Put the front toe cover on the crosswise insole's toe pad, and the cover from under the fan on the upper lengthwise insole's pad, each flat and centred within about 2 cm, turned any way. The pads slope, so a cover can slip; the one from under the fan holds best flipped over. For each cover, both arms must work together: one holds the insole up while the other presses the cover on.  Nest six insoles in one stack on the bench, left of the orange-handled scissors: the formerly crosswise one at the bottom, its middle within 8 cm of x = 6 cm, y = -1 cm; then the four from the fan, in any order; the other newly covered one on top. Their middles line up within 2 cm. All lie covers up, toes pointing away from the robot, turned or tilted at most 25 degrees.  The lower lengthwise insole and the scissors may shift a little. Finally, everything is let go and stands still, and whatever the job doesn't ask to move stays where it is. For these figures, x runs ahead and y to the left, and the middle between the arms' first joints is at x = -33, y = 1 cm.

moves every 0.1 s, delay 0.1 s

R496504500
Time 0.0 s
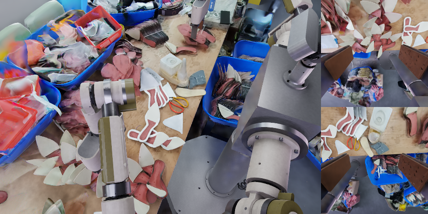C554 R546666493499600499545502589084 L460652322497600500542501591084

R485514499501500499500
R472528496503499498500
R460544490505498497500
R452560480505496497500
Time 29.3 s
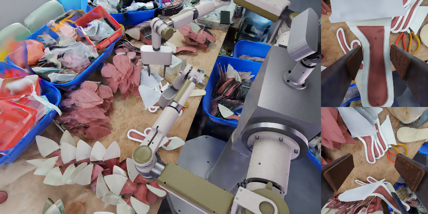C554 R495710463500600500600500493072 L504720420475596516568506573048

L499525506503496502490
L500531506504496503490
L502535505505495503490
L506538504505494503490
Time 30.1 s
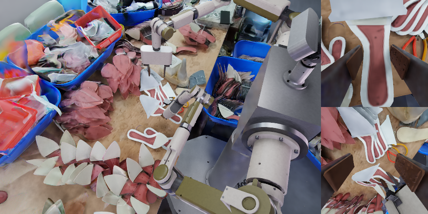C554 R495710463500600500600500493072 L506745424462589523556503583048

L516526495503496503490
L515521495503496502490
L512515496502497501490
L507509497
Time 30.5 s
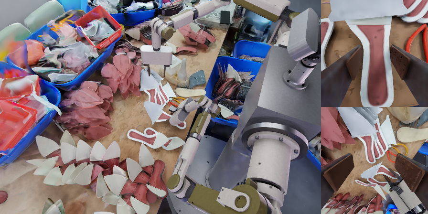C554 R495710463500600500600500493072 L512755422457587525551501586048

L503503499
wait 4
L500501500
L501502500
L501503499
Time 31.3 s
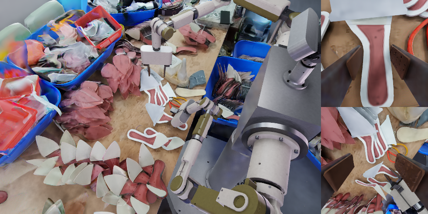C554 R495710463500600500600500493072 L513756421456586525550501586048

L501503499
L501502499
L500502500
L500503500
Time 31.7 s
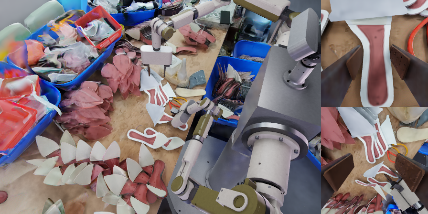C554 R495710463500600500600500493072 L514757421456586525550501586048

L501503499
L501502499
L501502500
L501502500
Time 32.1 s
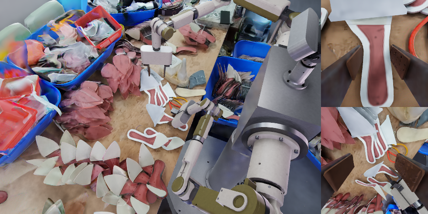C554 R495710463500600500600500493072 L514758421456586525550501586048

L500502500
L500500500
L500500500
hold
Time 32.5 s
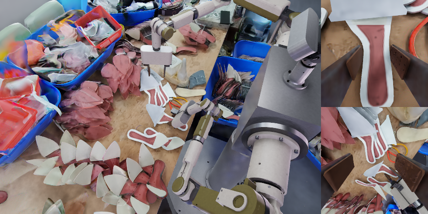C554 R495710463500600500600500493072 L514758421456586525550501586048

hold
L500500500500500500521
L500500500500500500521
L500500500500500500510
hold
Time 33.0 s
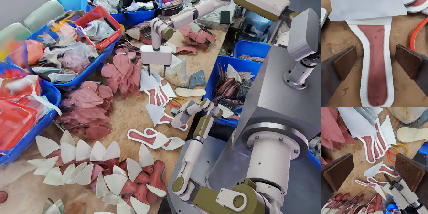C554 R495710463500600500600500493072 L514758421456586525550501586069

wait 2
L499494500499500498500
L498487501498500496500
L493474500496501493500
L491466498494503491500
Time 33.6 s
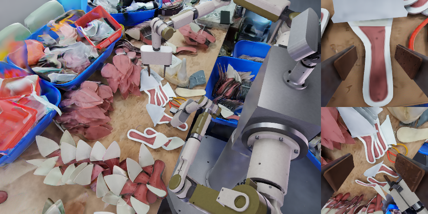C554 R495710463500600500600500493072 L514755421461589522551501586069

L482461489494508494500
L476462478494513495500
L471464471494515496500
L469464469494516497500
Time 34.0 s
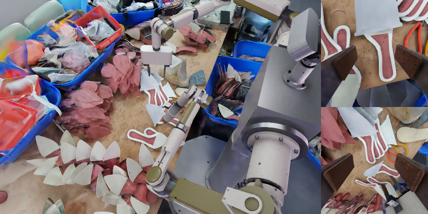C554 R495710463500600500600500493072 L507740414474595518563503578069

L469464468494517497500
L469463468495516497500
L469463468495516497500
L470464468494516497500
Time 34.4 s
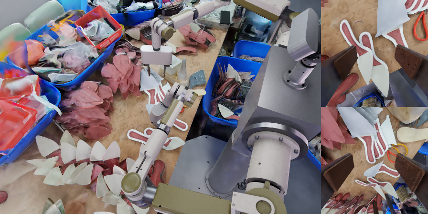C554 R495710463500600500600500493072 L496726401483597515581505558069

L470464468494516496500
L470464468494516496500
L470464468494516497500
L471464468495516497500
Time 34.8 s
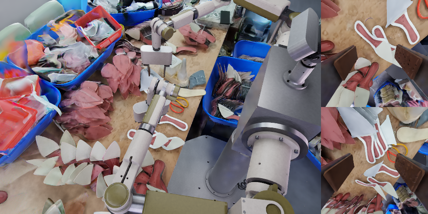C554 R495710463500600500600500493072 L485711388493599509594504533069

L472464469495516496500
L472465469494516496500
L479474477496511498500
L486482485498507499500
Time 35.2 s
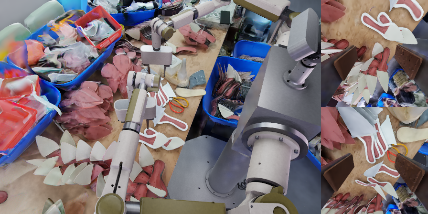C554 R495710463500600500600500493072 L473697375499600501600501509069

L493491493499524499500
L498497499500540500500
L500500500500547500500
L500500500500550500500
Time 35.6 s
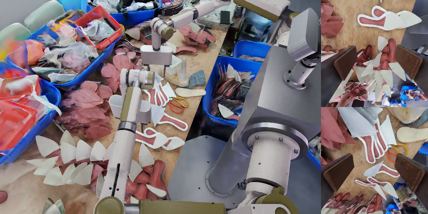C554 R495710463500600500600500493072 L471693372500600500593500465069

L500500500500550500500
L500500500500551500500
L500500500500550500500
L500500500500549500500
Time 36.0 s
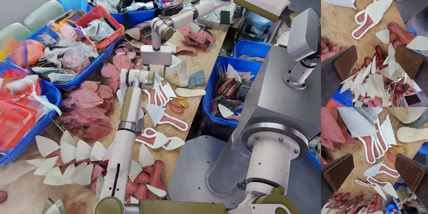C554 R495710463500600500600500493072 L471693373500600500540500408069

L500500500500547500500
L500500500500545500500
L500500500500536500500
L500500500500528500500
